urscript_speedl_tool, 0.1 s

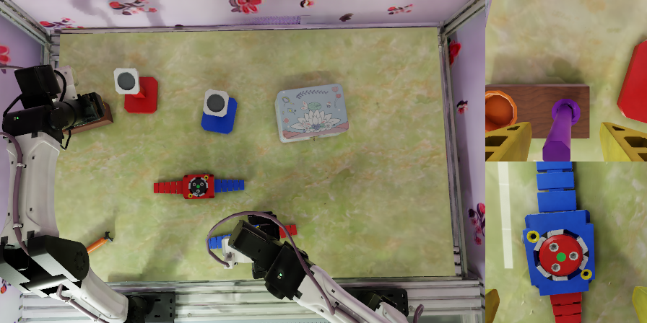R 38 788 -128, -19 98 4, -10 -5 99, 92. L -397 764 210, -11 91 39, 96 1 26, 46. Camera 862, 0 100 9, 100 0 0

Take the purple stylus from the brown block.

speedl(in_tool([0.000, 0.000, 0.000, 0.00, 0.00, 0.00]), a=5) # right
rq_move(1) # right
speedl(in_tool([0.000, 0.000, 0.000, 0.00, 0.00, 0.00]), a=5) # left
rq_move(252) # left
